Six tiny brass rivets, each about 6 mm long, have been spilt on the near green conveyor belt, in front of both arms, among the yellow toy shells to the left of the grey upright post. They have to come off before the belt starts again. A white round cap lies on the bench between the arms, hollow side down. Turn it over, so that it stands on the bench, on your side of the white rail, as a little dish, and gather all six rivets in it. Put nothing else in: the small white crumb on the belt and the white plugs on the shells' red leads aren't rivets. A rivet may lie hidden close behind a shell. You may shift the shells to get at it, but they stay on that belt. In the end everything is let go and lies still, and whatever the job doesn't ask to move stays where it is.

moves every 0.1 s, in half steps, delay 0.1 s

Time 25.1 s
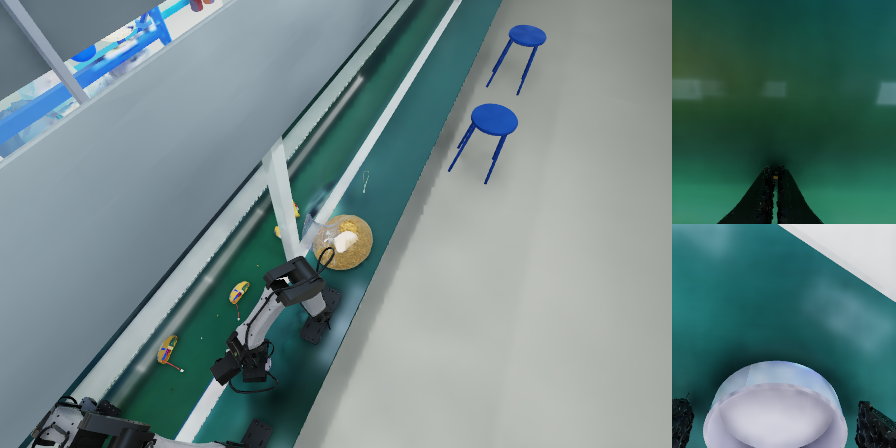C557 R440785298501600500496500600077 L337789256503600499544499590005

R436398557498520501493 L497446504
R409420594500532500477 L528414518503500507496
R405448609500534496481 L560382529505500511496
R408472614503534492471 L607390545508500516496
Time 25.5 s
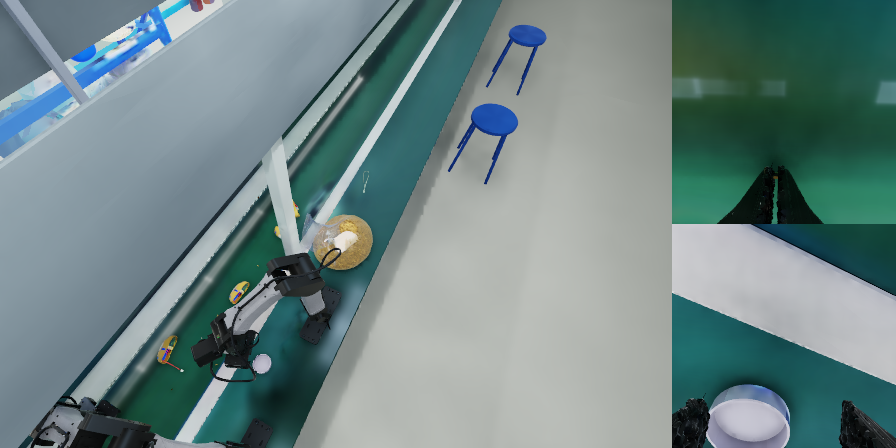C557 R427774306497600498510502599058 L339786256503600499544499590005

R404488611502534490481 L635412562509500520496
R400492607500534491484 L648450570512500521496
R396492604499534494493 L633470570514496524496
R411504588500528496500 L620474572515494528496
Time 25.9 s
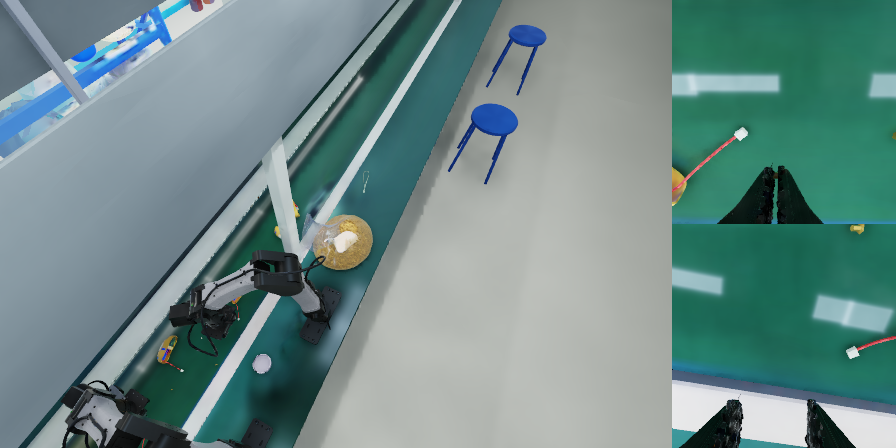C557 R411774323498600499530501596032 L361776262499600500546500589005

R430518573499522494500 L614470572517492532496
R460526547499512494500 L615470574517492532496
R471526532497506495500 L616472569517488532496
R484510517 L617476566516486530496
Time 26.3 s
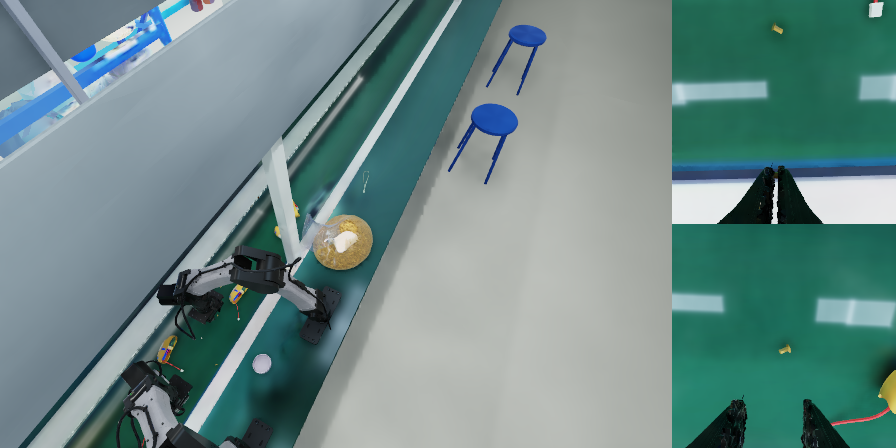C557 R397779336500600499543501590028 L386776272492600505550500587005

R481496507 L620478563518482529496
R481488502 L619478561517480527496
R481486502 L618478559519476526495
R483486501 L619480556519474526496
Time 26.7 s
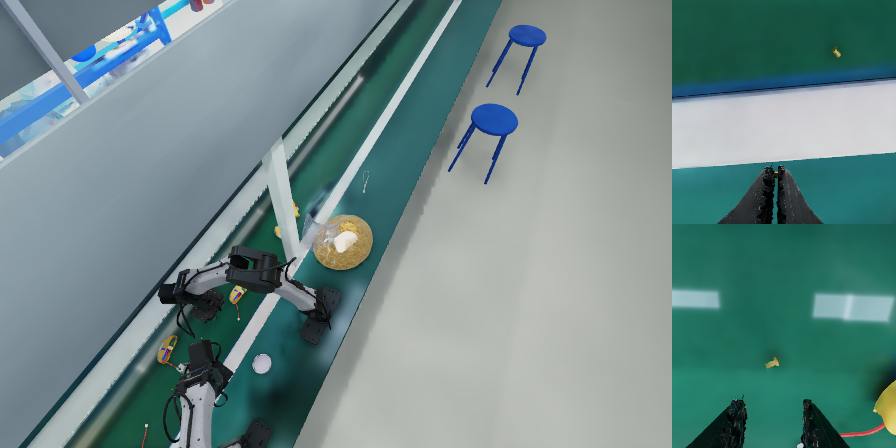C557 R397781338503600499543499590028 L414775284481598510555502584005

R483488501 L620484554521470526496
R487490501 L601492545517470521496
R496496502 L582492548517470516496
L552492540517472512496
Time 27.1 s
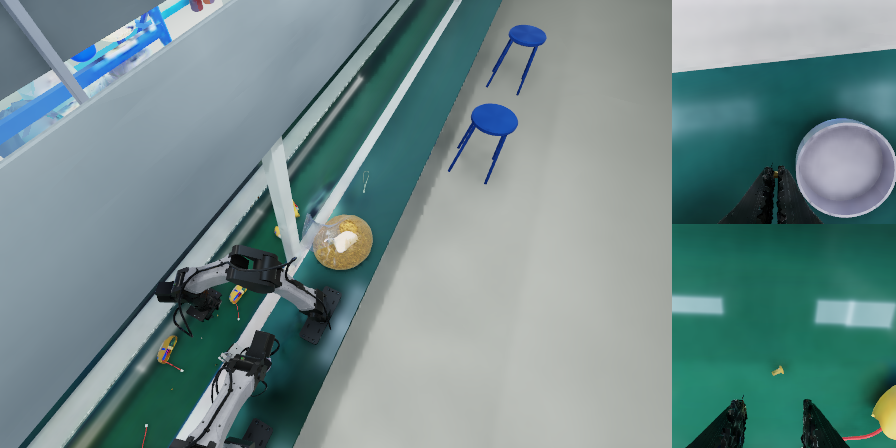C557 R395780339500600499544501590028 L436777292472595513554504584005

L535496532514478511496
R503500496 L516490524512486507496
L504482522514490507496
L498476523513494505496
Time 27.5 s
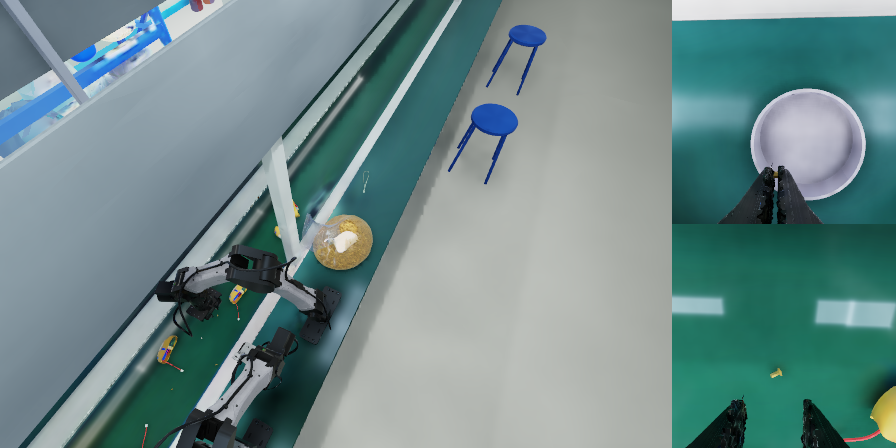C557 R394780339500600499544501590028 L442780294468594511546505589005

R504500498 L498476523513496505496
R504500500 L499476522513498505496
R504500500 L499476522513500505496
R504500500 L500478520511500504496
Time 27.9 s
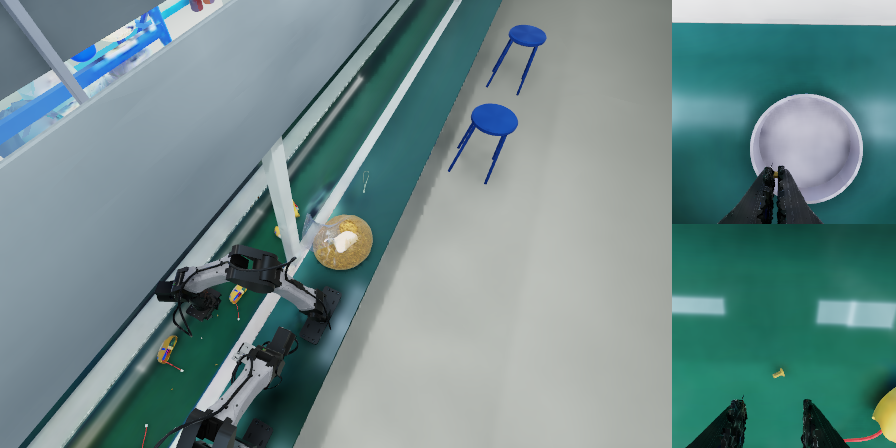C557 R394780339500600499544501590028 L442780294466593512544504590005

R504500500 L502482514507500501496
R504500500 L502488508
L501492502
L499496498
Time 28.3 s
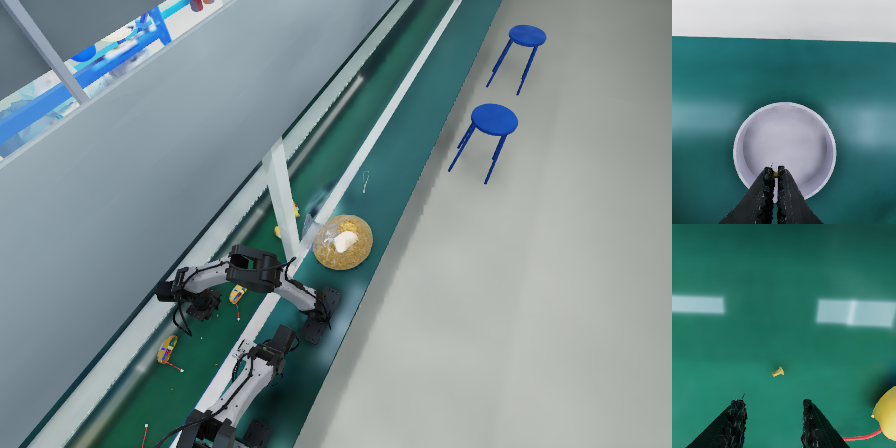C557 R394780339500600499544501590028 L442778297465593516543501590005

L500498496
L500500496
L500500496
L498502496
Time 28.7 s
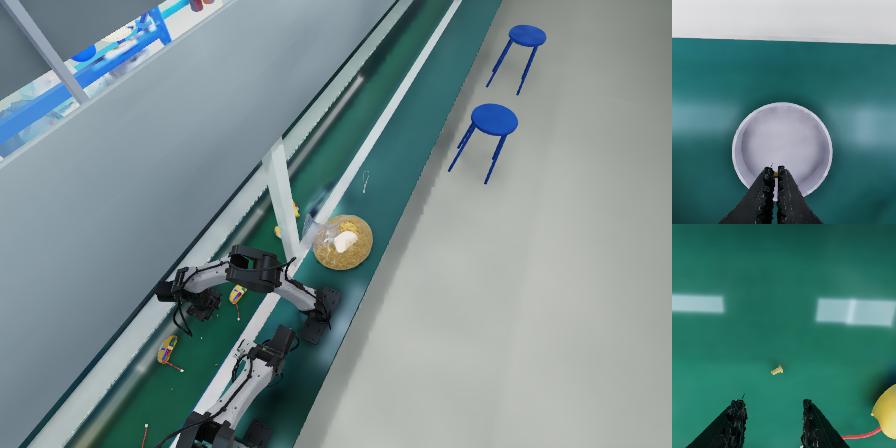C557 R395780339501600499544501590028 L442777297466592516543500590005

L498502496
L498502496
L500502496
L500502496
L498502496
L498502496
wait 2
R502514499 L493508503
R502526499502500499500 L486516509
R502538499 L483522515
R503544501 L482528517500502500496
R502542499504500503500 L486530518
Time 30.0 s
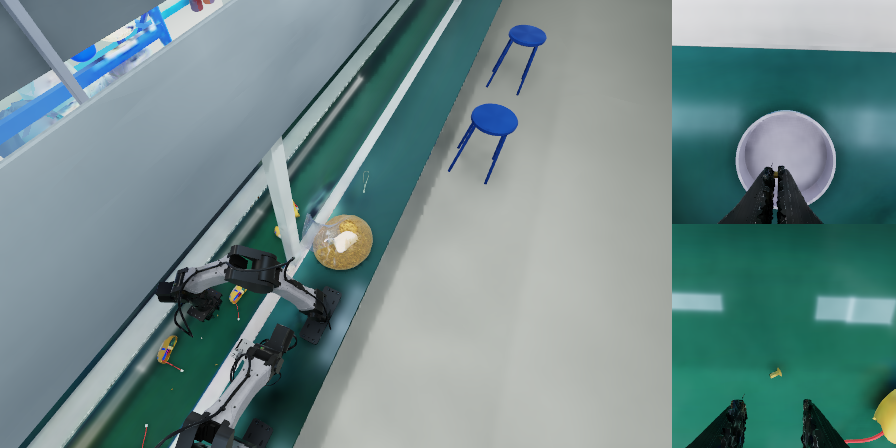C557 R395782339502600499544500590028 L441778298465592516543501590005

R497534499 L491534513
R493526499503500505500 L494536507
R491524500503500505500 L495538504
R491526500 L496538502
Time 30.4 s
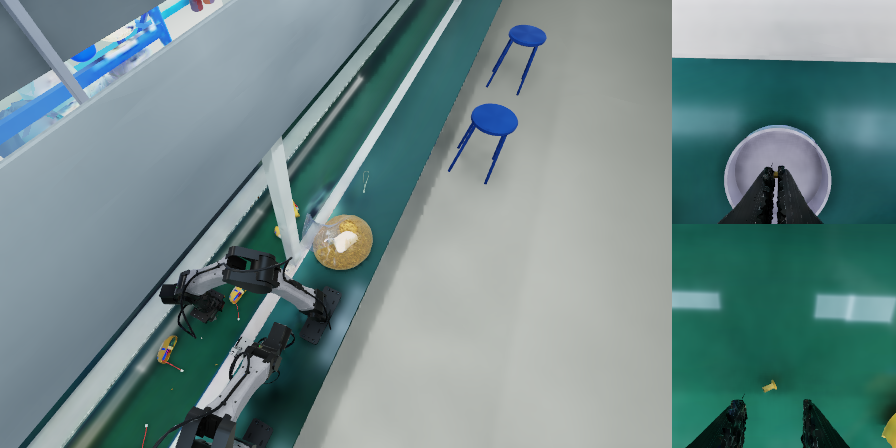C557 R396785339503600499544500590028 L440780299465592516544501590005

R495526498 L497532504
R497524499 L496526502
R497522499 L497520504500500500514
R497520499 L496520502498500501510
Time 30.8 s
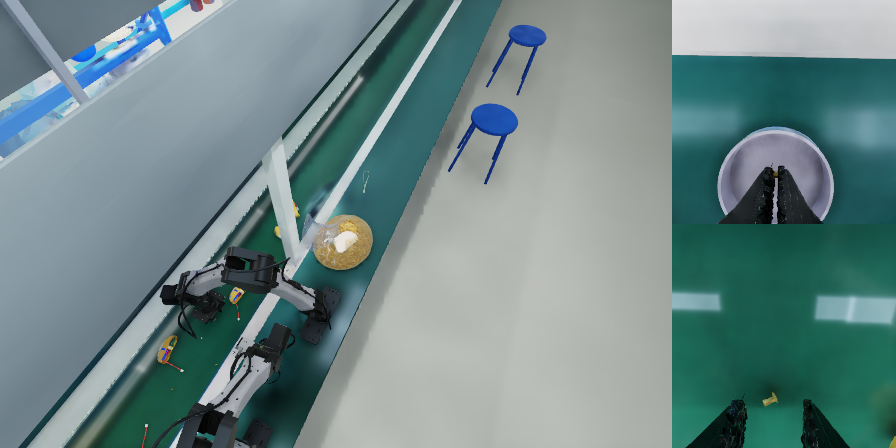C557 R396787339503600499544500590028 L440781299466592517544501590006

R497518499 L496520500498500501507
R497516499 L496520500
R497516499 L496516500
R497516499 L496510502
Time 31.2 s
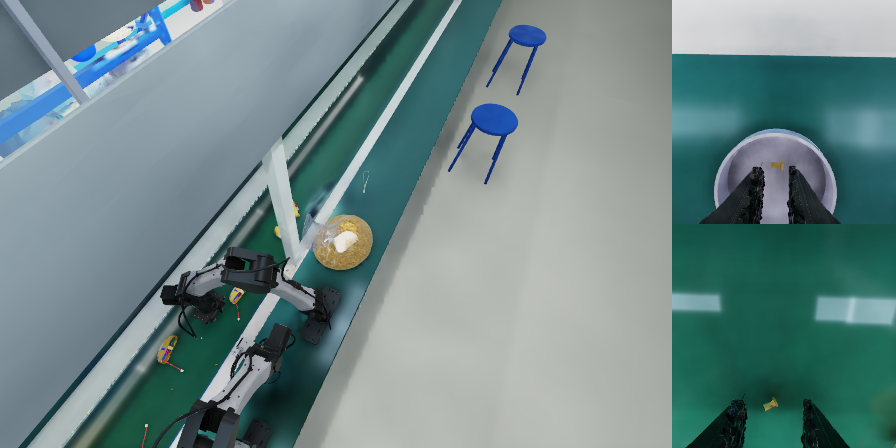C557 R396788339502600499544500590028 L439783299465592516544501590015

R497512499 L499504503
R498508501
R496504502
R498504501
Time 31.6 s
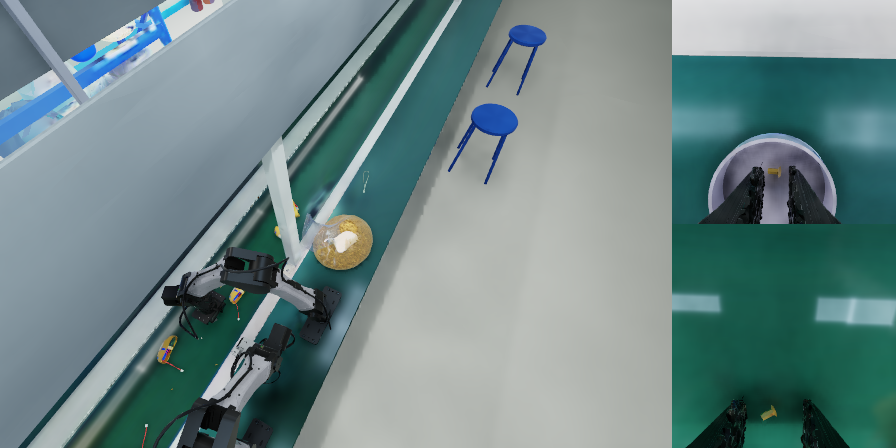C557 R396789339502600499544500590028 L439784300465592516545501590015

R498504501
R499504503503502501472 L496472497
R499504503503502501472 L495444498
R501504502503502501489 L453428485497500495500
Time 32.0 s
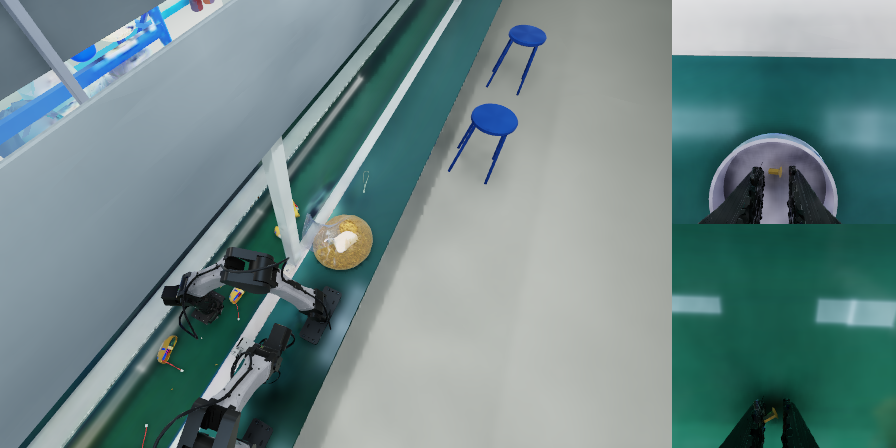C557 R395789339501600499544500590008 L439784299465592516545502590015

R501504502502502499495 L415414478497500488500
R501504502502502499495 L378436462491502482504
R503504501502502499495 L372464450484510476500
R501478502 L380488446480518472508
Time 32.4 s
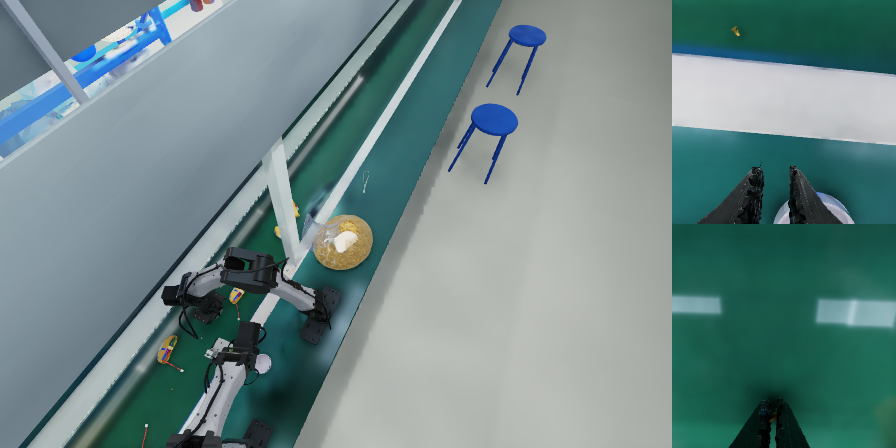C557 R395789339501600499544500590006 L422774297468594514537499593017

R503452501 L386494450482522466505
R519418484504502505495 L391490461487526464507
R538384469507502510495 L389486475490526465505
R569386441510500522495 L385490481495528465500
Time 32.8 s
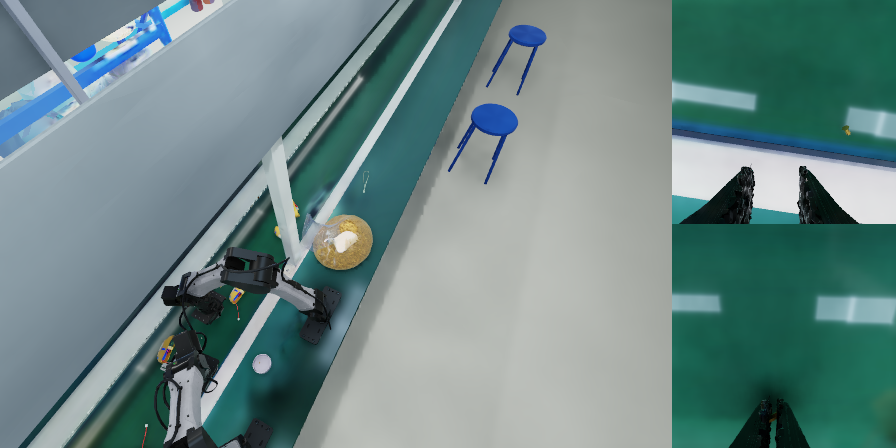C557 R396787338501600499545500590006 L397774286481598503533504594026

R600412422514500524495 L386494479495526465500
R617452416516504524495 L405508481497524470500
R599472418516508530495 L424520485499522474500
R584474421515510537495 L459524493502518481500
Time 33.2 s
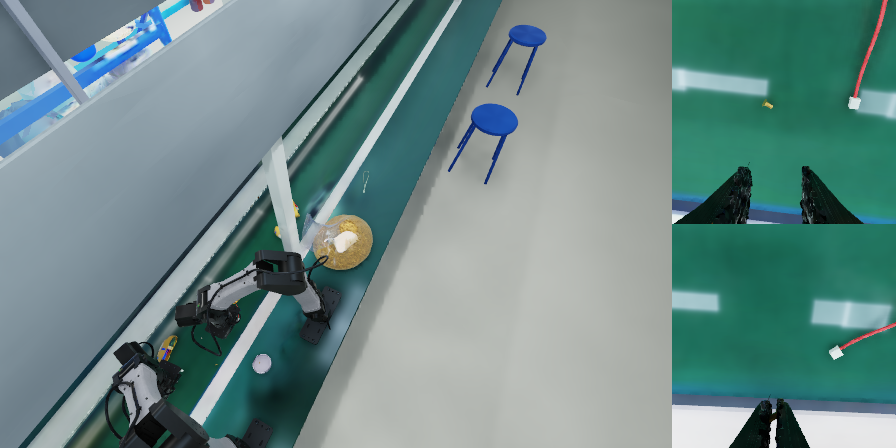C557 R415777324495600505540497592006 L375777280494600498538505593027

R575468420513512542495 L476524500505514487500
R573468421511516546495 L491508509507510492500
R574472423510518544495 L493496519509506496500
R565484436507520539495 L493490523510504498500
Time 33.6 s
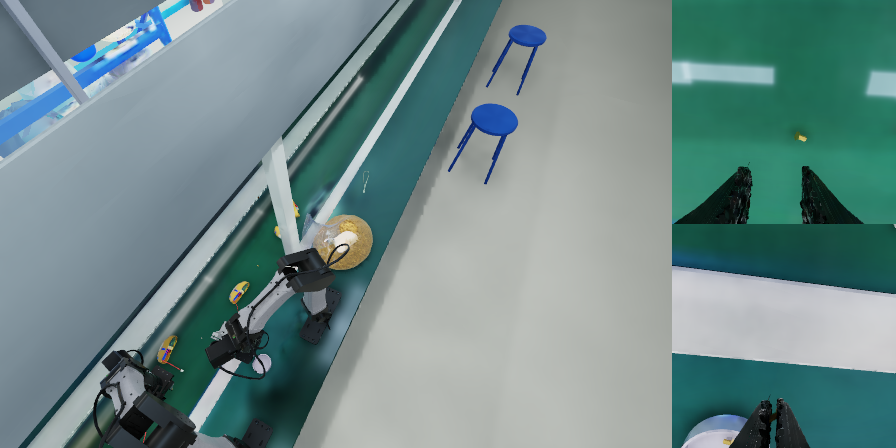C557 R432777308481597512536495593006 L371782277500600495543505590027

R553492448505522533495 L493490523511502499500
R534498473501524526495 L493490523511502499500
R521502483500520520495 L495490522511502499500
R505500497502516514495 L494490520508500498500
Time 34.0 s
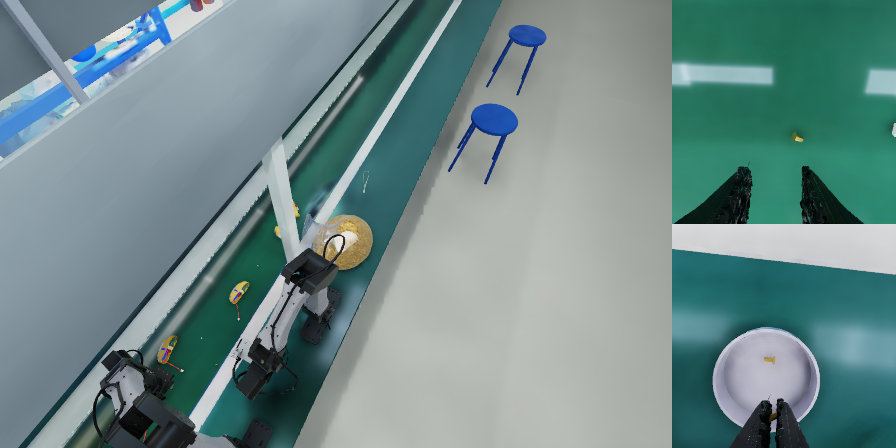C557 R443778298470594516539497592006 L371781278501600496544503590027

R496494502501512511495 L497494512
R490488502501508511495 L501498506
R491488504500504509495 L506500499
R491488504502502508495 L505502497
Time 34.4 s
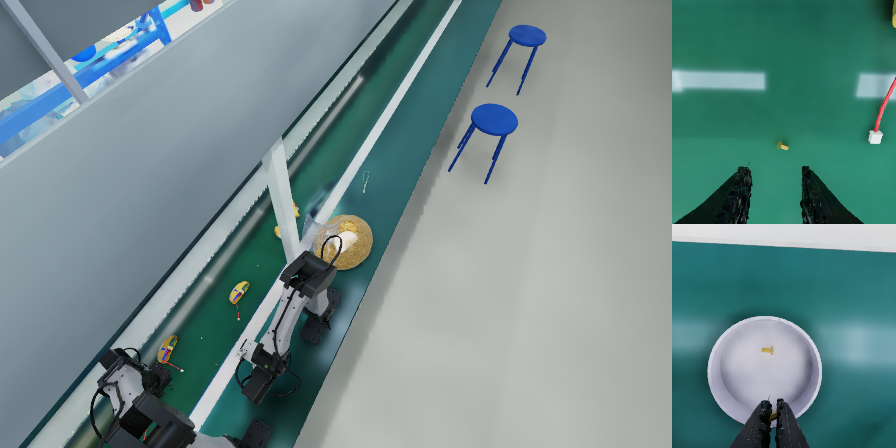C557 R444779298469594517544498590006 L370780280500600500544500590027

R491488504502502508495 L505502497
R493488503501502506495 L505500496
R496490502 L503500496
R498490501 L503500496
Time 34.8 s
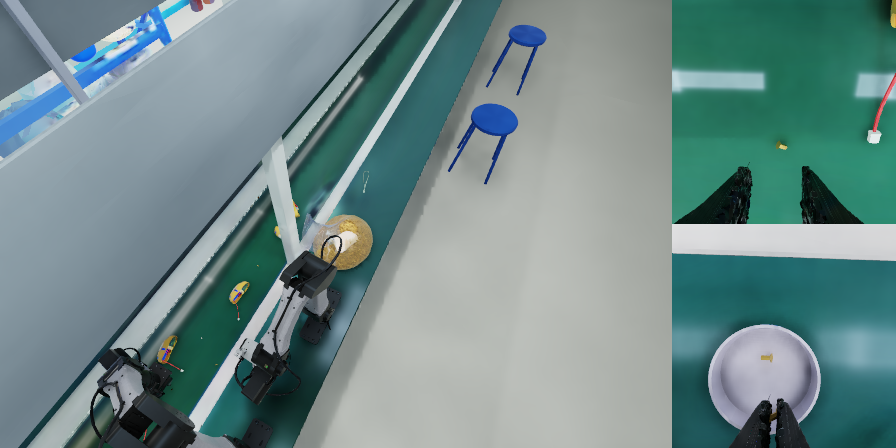C557 R444779298467593518545498589006 L370780280501600500544500590027

R500492500 L503500496
R500492500 L503500496
R502494499
R502496499
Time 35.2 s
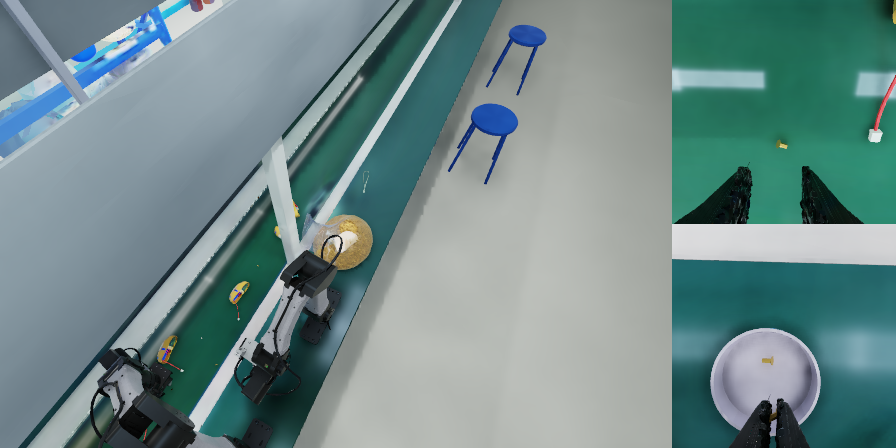C557 R443778298466592518545499589006 L370780280501600500544500590027

hold
hold
hold
hold
hold
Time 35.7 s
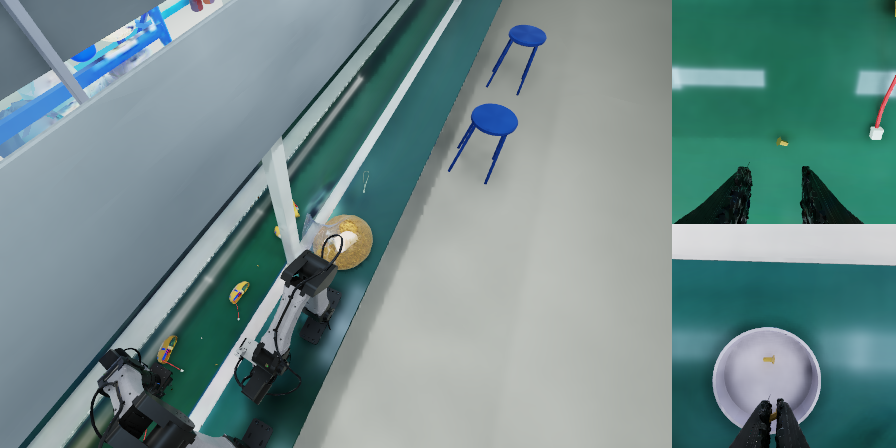C557 R443778298466592518545499589006 L371780280501600499544500590027

R495510498 L501512502
R488520497501498497495 L504524503
R488520497 L504524503
R489526494 L504530503
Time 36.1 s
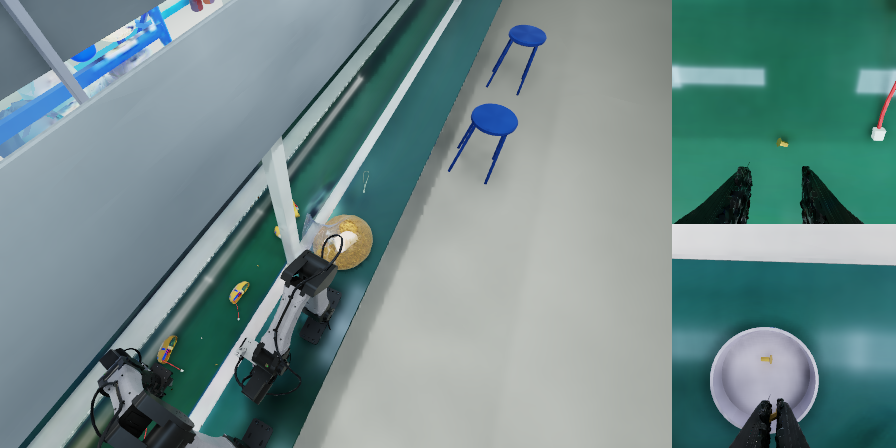C557 R443778299466592518545499590006 L371781280502600499544500590027

R489528494 L502532504
R489528494 L502534504
R492530497 L500530504
R493534499 L498526505
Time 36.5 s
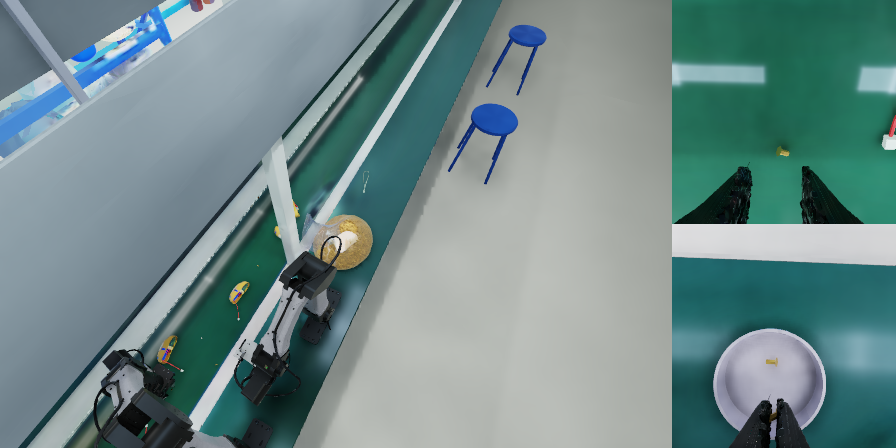C557 R443779298466592518544499590006 L371784279503600498544500590027

R495534503 L498524505
R495530503 L500524504
R495526503501500497514 L500524504
R496524502501500497509 L500522504
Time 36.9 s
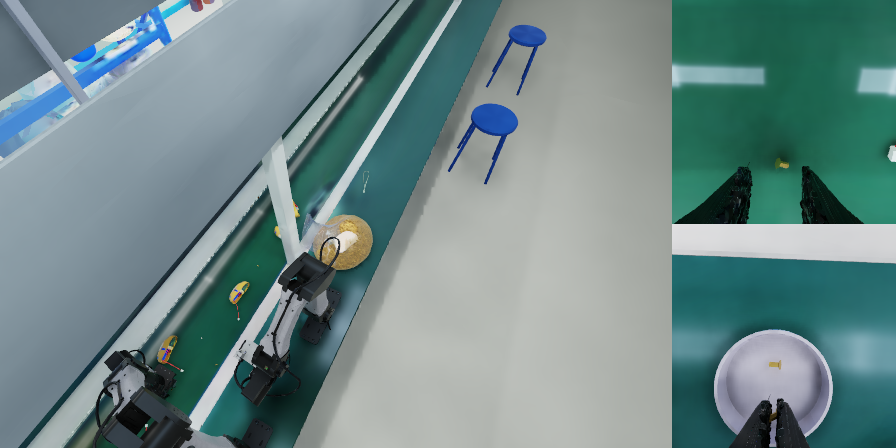C557 R443781298466592518544499590006 L371786280503600499544500590027

R497524504501500497506 L500520504
R497522504 L501518502
R497518504 L501516502
R497510499 L501514502
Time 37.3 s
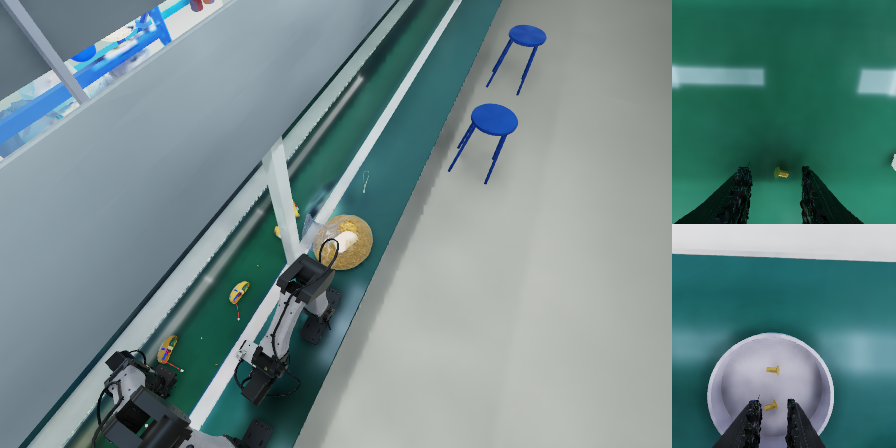C557 R442782298466592519544498590015 L371788280503600499544500590027

R499506498 L502514504
R502504499 L502514504
R503502501 L501512502
L503510501
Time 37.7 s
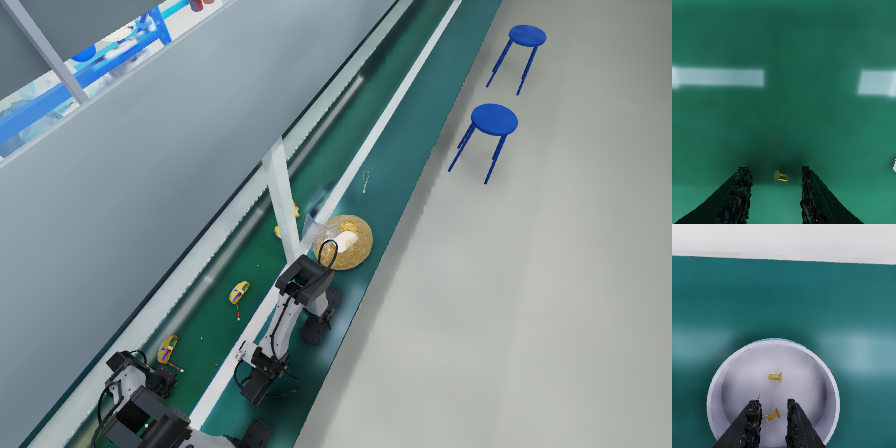C557 R442783298466592518544499590015 L371788280502600499544500590027

L499506503
L501504502
R503472501 L503504501501500502473
R499444503 L503506501501500502473
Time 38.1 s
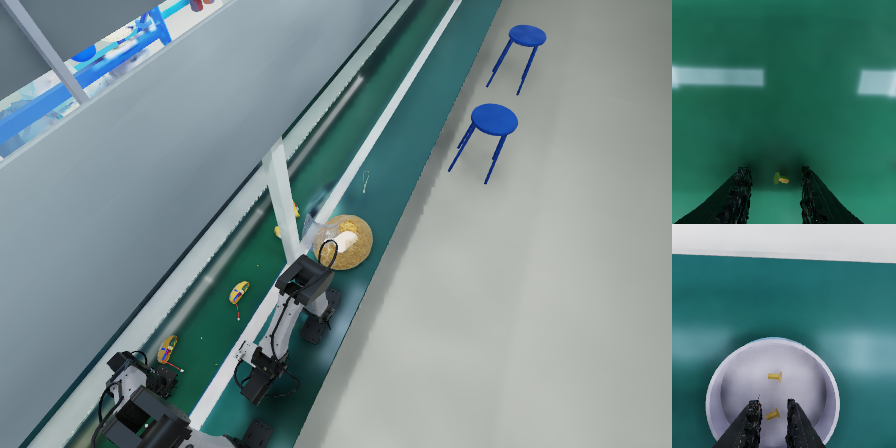C557 R442783298466592518544499590015 L371789280502600499544500590019

R474428539497500495500 L503506501501500502490
R447416571494500492500 L504506500500500500495
R429438608493498486500 L506506499500500500495
R428462616495490480500 L506506499500500500495
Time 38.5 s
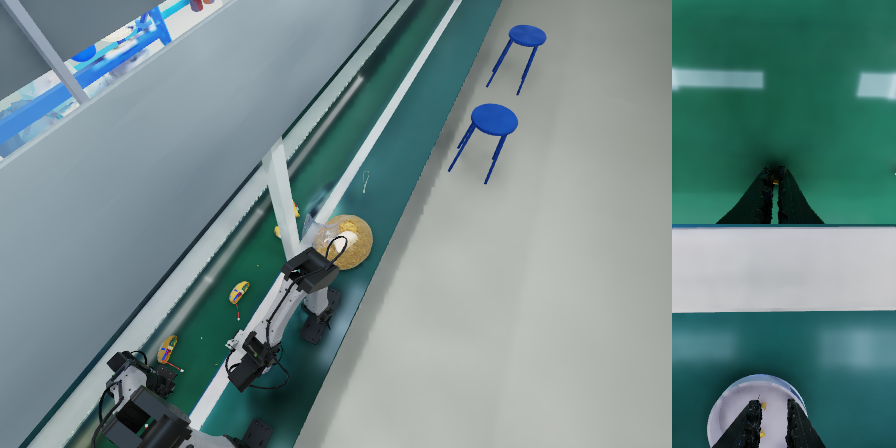C557 R435776306469593517549500587015 L371789280501600500544500590006

R428480611491482476507 L506476499
R422482603487478477507 L506446499
R415482596485476478508 L537412509503502505495
R414488594485474478500 L568380517506502513495
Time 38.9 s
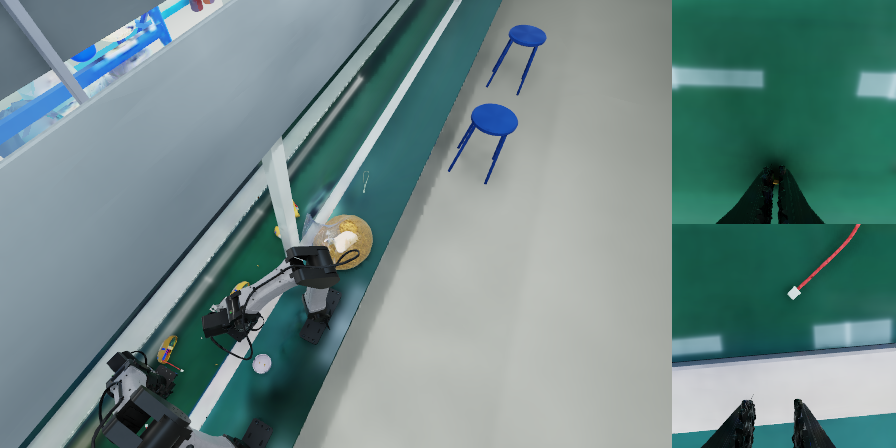C557 R422774329481597515554498584021 L372788280502600499543500590006

R416488593483474477505 L609390530510502522495
R417488596483476477500 L646430524510498522495
R420492597483480477500 L662474515507494519495
R424496598483482477500 L652488517507490523495
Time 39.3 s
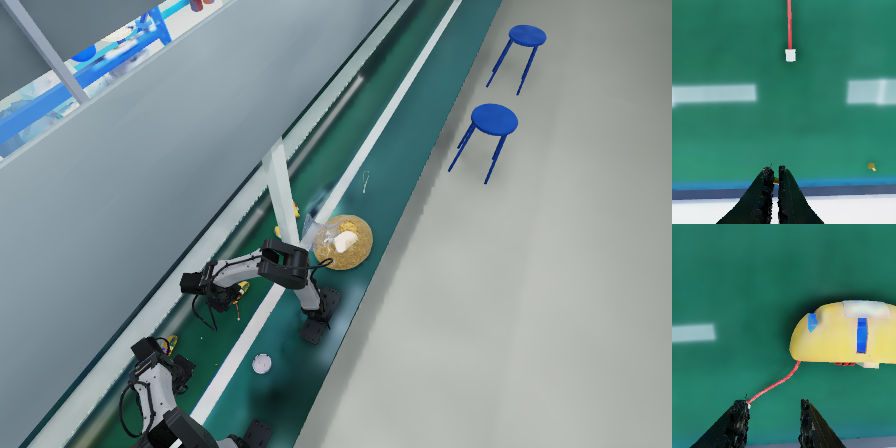C557 R406774348491599508551498586026 L391775286493600506549499587006

R441510581483484479500 L635484529514484531495
R456522562487486482500 L628480537519482535495
R480528534489486485500 L623480540523478535495
R488528517491488491500 L620482539525474535495
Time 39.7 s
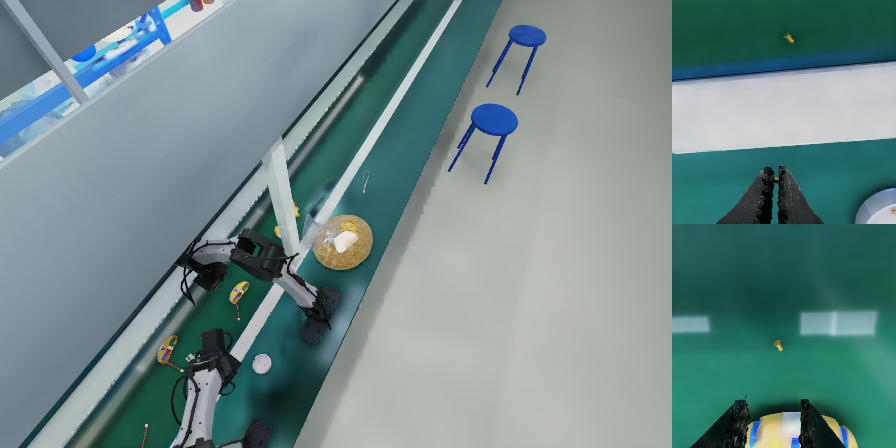C557 R395778365498600503548498588026 L419775290483598507555503584006

R495512503493492494500 L600490535523472531495
R494498496495496498500 L581502531521470526495
R492490493 L549504530517472518495
R492490493 L532498536519476513495
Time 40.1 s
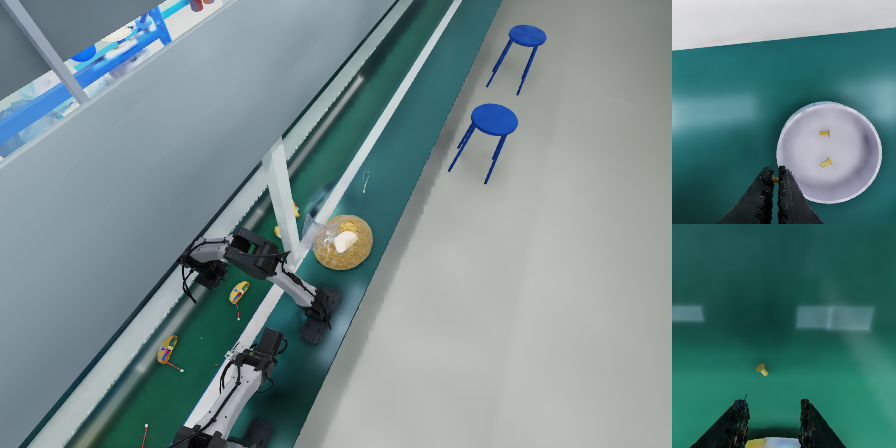C557 R394782367502600501545498589026 L440778292471595511552507585006

R494490492 L514486533519482509495
R494490492 L503482530517488508495
R497492493 L496478524514492507495
R501496493 L495476522511496506495
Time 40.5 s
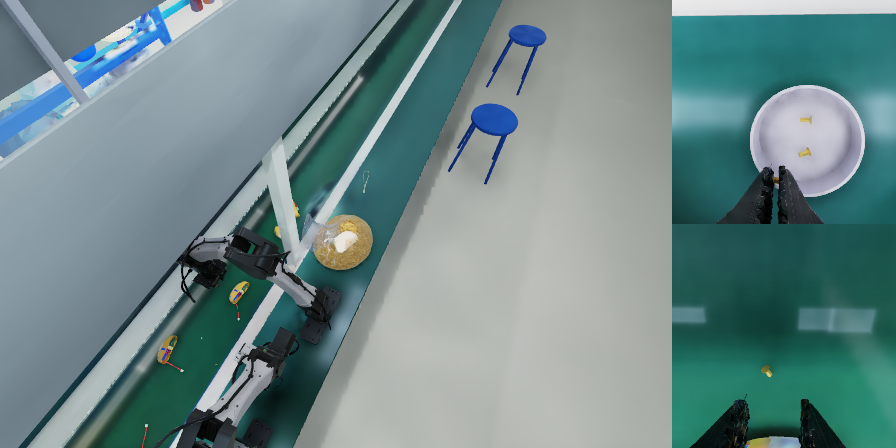C557 R393781367501600501545499589026 L443780294468594511545505589006

R504500494 L495478522511500506495
R503502496 L497478521510500506495
L497480517509500505495
L498486510
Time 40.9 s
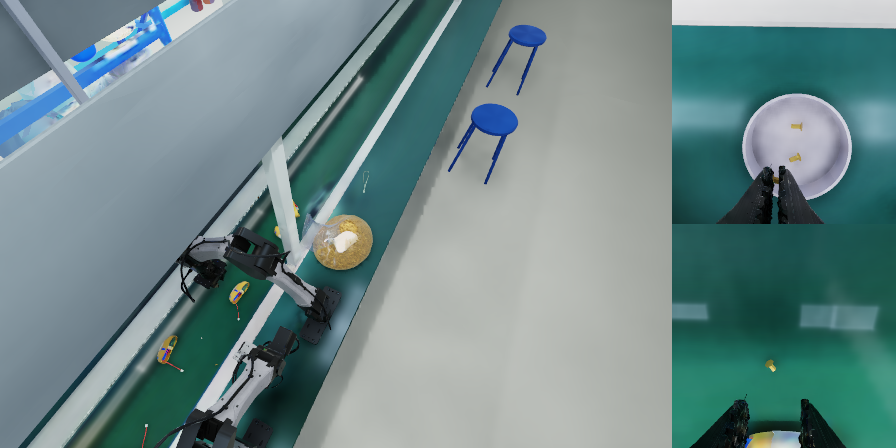C557 R394781366502600499545500589026 L443779296466593514544502590006

L496492502
L497494499
L499496498
L499496498
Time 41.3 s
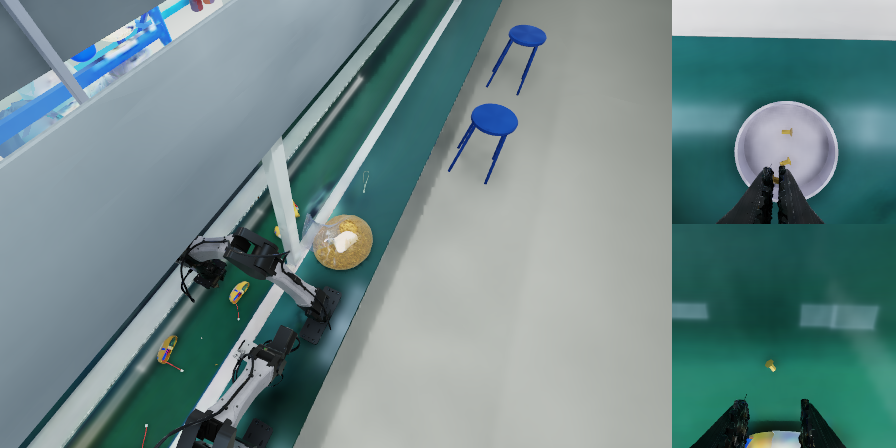C557 R394781366502600499545500589026 L442778297465592516544501590006

L499496498
hold
hold
L498500496
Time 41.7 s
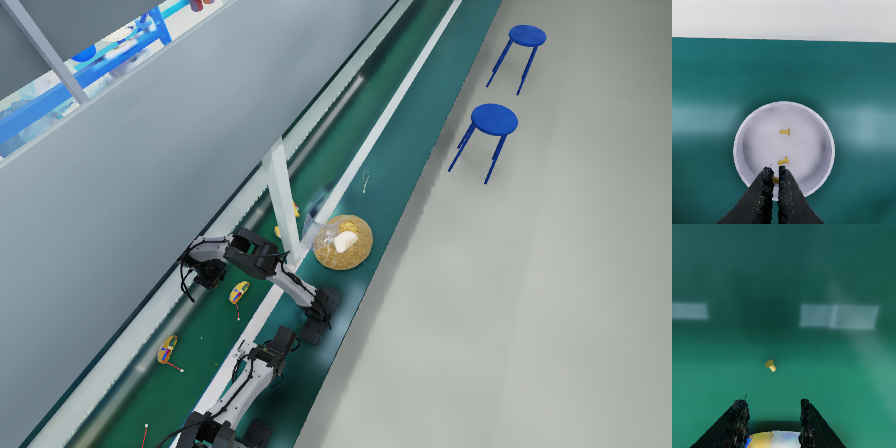C557 R394781366502600499545500589026 L442778297465592517544500590006

L498502496
L498502496
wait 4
R496510500 L497508499
R496522500 L494516501
R493532499501498502500 L490522502
R491536500 L488526503
R492532502 L489528505
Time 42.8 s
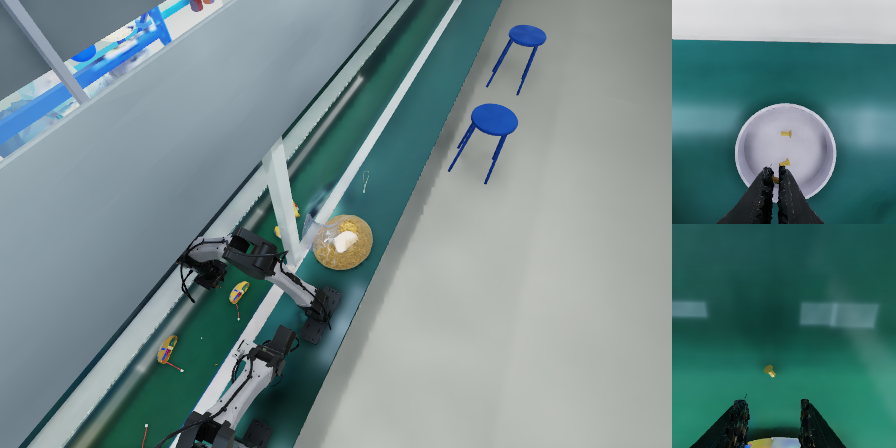C557 R394782366503600499545500589026 L442778297465592516544501590006

R496530500 L495532503
R500528500 L497534504
R502528499 L498538501
R504530498 L498540501
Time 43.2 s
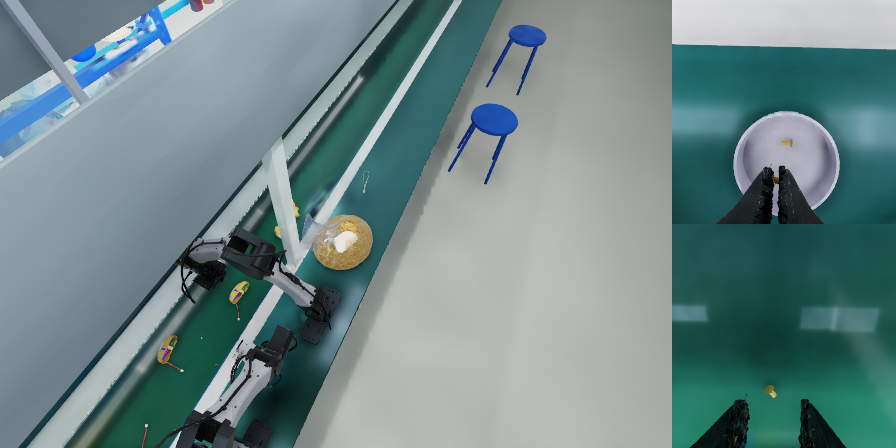C557 R392785366502600500545500589026 L441779297465592517544500590006

R504528498 L498534501
R504526498 L498528501
R502524499 L498522501497500499514
R502522499 L498522501497500499509
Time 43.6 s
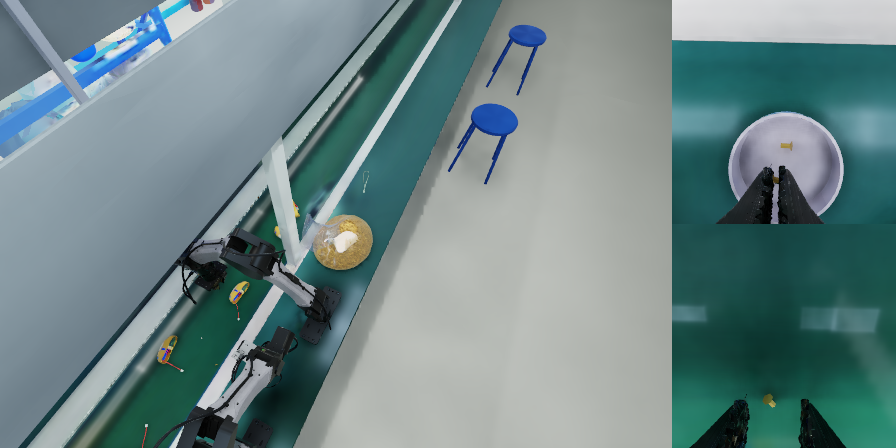C557 R392786367501600500545500589026 L441781297465592517544500590007

R504520498 L497522499497500499506
R504518498 L499520498
R505518497 L500512500
R504514498 L501504502
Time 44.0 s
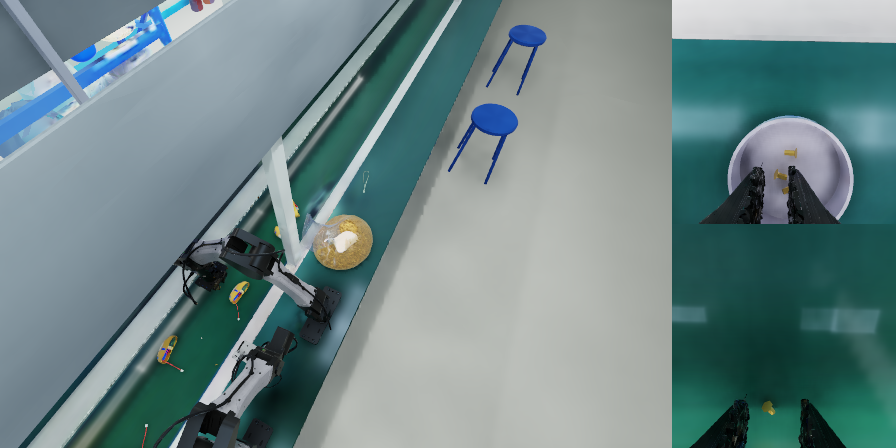C557 R393788366501600500545500590026 L440783297465592516544502590015

R499508498
R497504499
hold
hold
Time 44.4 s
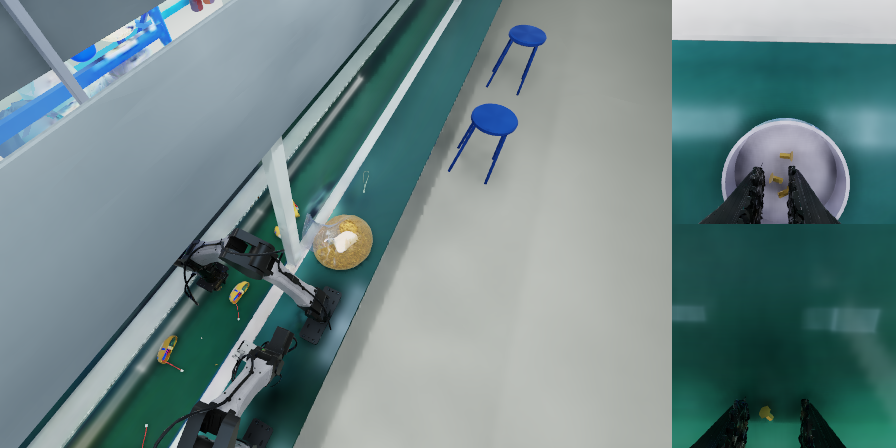C557 R393789366502600500545500590026 L440784298465592516544501590015

hold
hold
R499502498501500502473 L499476498
R499502498501500502473 L499452498
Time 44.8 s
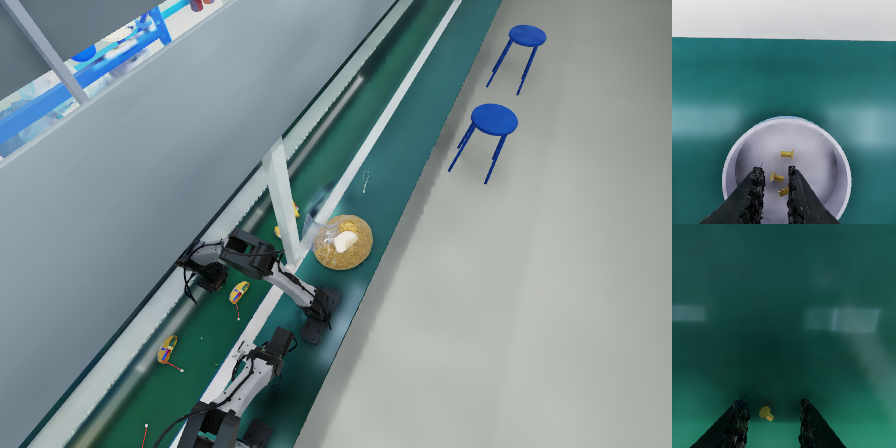C557 R393789366501600499545500590018 L441784297466593516544501590015

R502502499500500500490 L465432501495500494500
L432416506493500486500
L395434503488502475510
L387458496482508466510
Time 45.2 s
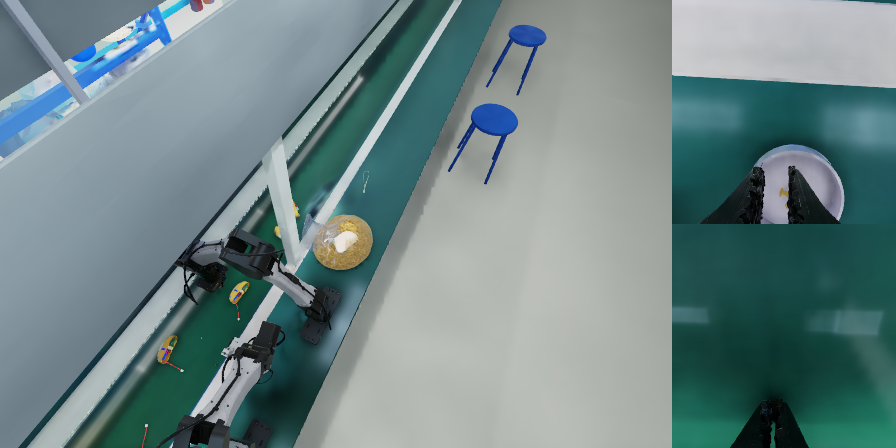C557 R392789366500600499545501590005 L433777299469594514540500592016

R504474500 L391486494477516460509
R504444500 L399496501479522455500
R523412474504500505496 L422516508480524458500
R543382446507500510496 L442528508484524461500
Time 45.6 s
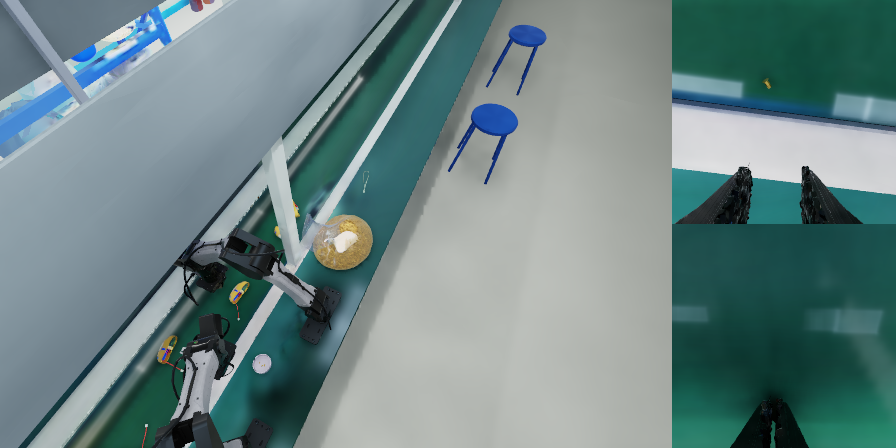C557 R393789366501600499545501590005 L412774298484599505535501594027

R572392409510500517496 L469528506492522473500
R591418384511502519496 L484522508498518481500
R598456379512506521496 L495506509502514490500
R584474387515510526496 L500498513505510496500
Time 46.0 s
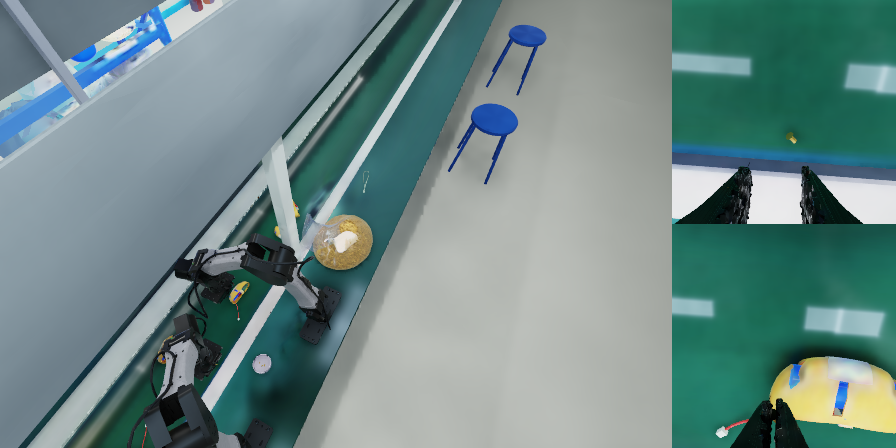C557 R406777350496600500539501592005 L403781296499600497541503591027

R539474437513514527496 L501494517505506497500
R500470480512518525496 L499492516
R473472513508518521496 L499492516
R480476518508514516496 L499492516
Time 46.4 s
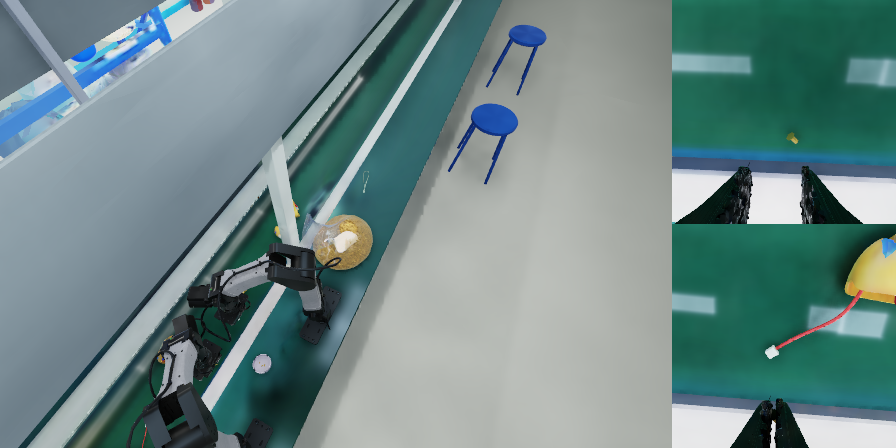C557 R416776336491600503538500592005 L403781296500600497544503590027

R485478516506512513496 L498492514
R489478514508510512496 L497494512
R491480513507508510496 L501498506
R494484510503504507496
